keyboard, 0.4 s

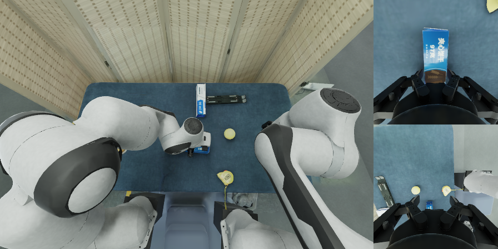R 280 581 139, -3 100 -5, -14 -5 -99, 85. L 12 846 207, -1 100 1, -10 0 -99, 70. Camera 874, -1 93 38, 100 1 0

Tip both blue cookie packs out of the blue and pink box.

-
